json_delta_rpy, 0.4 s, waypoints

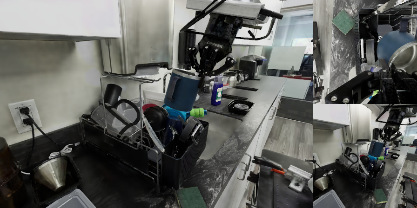R 386 159 483, 25 13 -96, 97 -3 25, 6. Camera 246 559 570, 55 -76 -34, -81 -58 -1

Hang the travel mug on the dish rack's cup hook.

{"arm": {"position": {"x": 7.5, "y": 9.0, "z": 3.4}, "rotation": {"roll": 1.3, "pitch": -1.0, "yaw": 0.0}, "grip": 0.00}}
